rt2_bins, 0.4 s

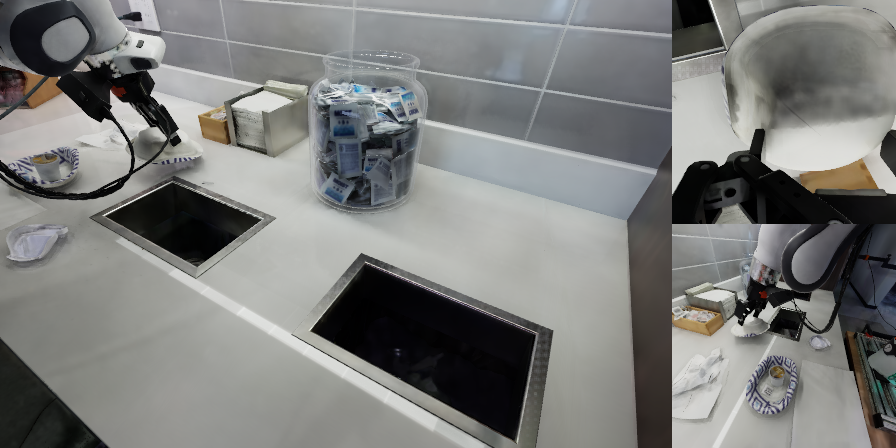R 623 125 76, 36 12 -92, 11 98 17, 83. Camera 233 -598 389, 66 45 -60, 58 -82 1

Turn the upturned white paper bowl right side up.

0 123 132 137 162 170 105 14
